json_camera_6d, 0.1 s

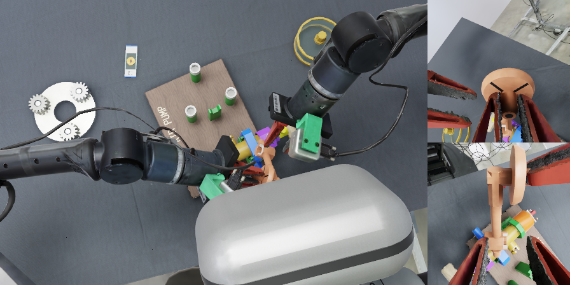R 112 -2 805, -41 62 68, -91 -30 -28, 29. L 68 55 786, 86 16 48, -40 80 45, 14. Camera 1037, 0 -17 -98
{"right": {"position": [0.112, -0.002, 0.805], "rotation": [-0.030, 0.729, -0.684, -0.914, -0.297, -0.277], "gripper": 0.029}, "left": {"position": [0.068, 0.055, 0.786], "rotation": [0.309, 0.580, -0.754, -0.399, 0.798, 0.451], "gripper": 0.014}}

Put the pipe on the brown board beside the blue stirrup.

{"right": {"position": [0.112, -0.002, 0.805], "rotation": [-0.030, 0.729, -0.684, -0.914, -0.297, -0.277], "gripper": 0.030}, "left": {"position": [0.042, 0.055, 0.775], "rotation": [0.313, 0.579, -0.753, -0.404, 0.799, 0.446], "gripper": 0.000}}
